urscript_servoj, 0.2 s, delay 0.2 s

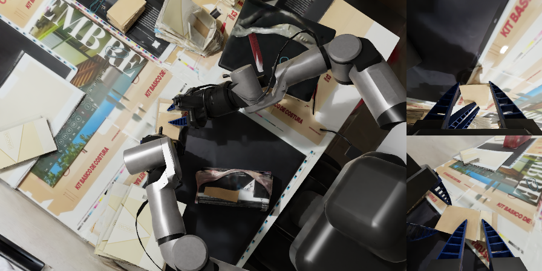R joints -60 -45 67 -87 132 -25 119, 532 4 47, 56 58 -60, 66 -74 -9, 34. L joints -88 37 -85 -57 -78 -65 119, 498 88 42, 6 -16 -99, 90 44 -1, 69. Camera 354 109 1352, 5 -8 -100, -82 -57 1
servoj([-1.0553, -0.7807, 1.1700, -1.5142, 2.3022, -0.4423, 2.0731]) # right
rq_move(169) # right
servoj([-1.5397, 0.6541, -1.4769, -0.9874, -1.3613, -1.1401, 2.0696]) # left
rq_move(82) # left

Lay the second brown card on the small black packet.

servoj([-1.0565, -0.7986, 1.1361, -1.5286, 2.2529, -0.4667, 2.1170]) # right
rq_move(170) # right
servoj([-1.5524, 0.7313, -1.4767, -1.0829, -1.3630, -1.1507, 2.0406]) # left
rq_move(98) # left
